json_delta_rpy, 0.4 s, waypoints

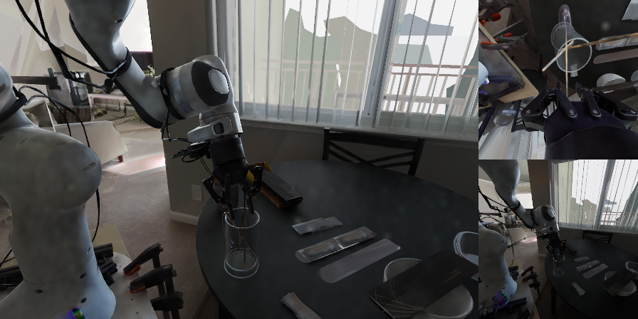R 352 -69 208, -1 -44 -90, 95 -27 12, 43. Camera 52 -504 562, 51 76 -39, 83 -56 1

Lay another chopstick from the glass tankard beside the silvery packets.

{"arm": {"position": {"x": -1.0, "y": -1.7, "z": -8.9}, "rotation": {"roll": 0.9, "pitch": -1.0, "yaw": 0.2}}}
